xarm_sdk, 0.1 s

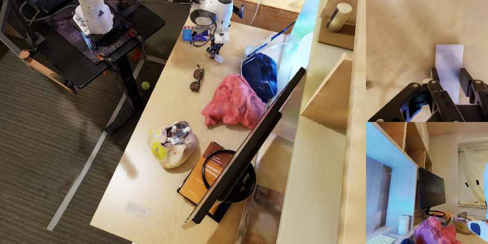R 544 284 12, -1 -1 -100, -5 100 -1, 34. Camera 1074 -530 1138, -31 33 -89, 74 67 -1
arm.set_servo_cartesian([543.5, 284.3, 12.4, -179.5, -0.8, -177.0])
arm.set_gripper_position(328)

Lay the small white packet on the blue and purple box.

arm.set_servo_cartesian([535.4, 283.4, 40.3, -179.6, -1.3, -175.7])
arm.set_gripper_position(232)
